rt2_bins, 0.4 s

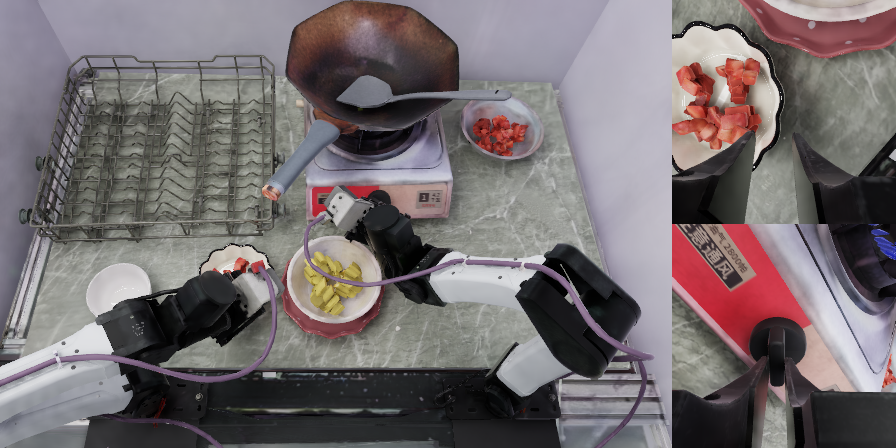R 332 -95 96, 88 24 -42, 48 -51 72, 11. L 137 150 79, 53 -48 -70, -79 -57 -20, 29. Camera -179 23 956, 48 -4 -87, -1 -100 4

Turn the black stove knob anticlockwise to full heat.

0 128 128 128 93 129 151 255 128 128 128 128 128 128 173
